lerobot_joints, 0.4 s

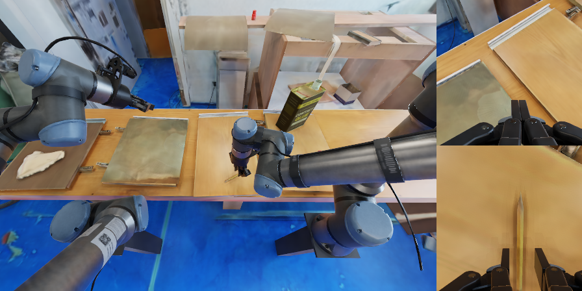R joints -17 -95 -128 -49 89 133, 250 -89 63, 1 -4 -100, -87 -50 1, 26. L joints -79 -51 -130 -59 62 38, 368 260 349, 53 -37 -77, -58 -81 0, 1. Camera -113 2 761, 59 1 -81, 1 -100 0
{"right_j1.pos": -16.7, "right_j2.pos": -95.3, "right_j3.pos": -127.7, "right_j4.pos": -49.0, "right_j5.pos": 88.9, "right_j6.pos": 132.6, "right_grip.pos": 29, "left_j1.pos": -79.1, "left_j2.pos": -50.6, "left_j3.pos": -129.6, "left_j4.pos": -59.5, "left_j5.pos": 62.5, "left_j6.pos": 37.7, "left_grip.pos": 2}

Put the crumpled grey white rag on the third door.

{"right_j1.pos": -20.2, "right_j2.pos": -79.8, "right_j3.pos": -129.3, "right_j4.pos": -61.5, "right_j5.pos": 87.5, "right_j6.pos": 130.4, "right_grip.pos": 30, "left_j1.pos": -79.1, "left_j2.pos": -50.6, "left_j3.pos": -129.6, "left_j4.pos": -59.5, "left_j5.pos": 62.5, "left_j6.pos": 37.7, "left_grip.pos": 1}
